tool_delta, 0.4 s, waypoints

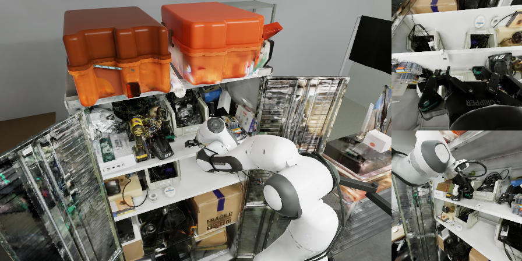R 10 792 1038, -20 76 62, -95 -1 -30, 90. Camera 868, 0 56 83, 100 0 0

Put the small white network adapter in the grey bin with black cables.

R473495510500500499500
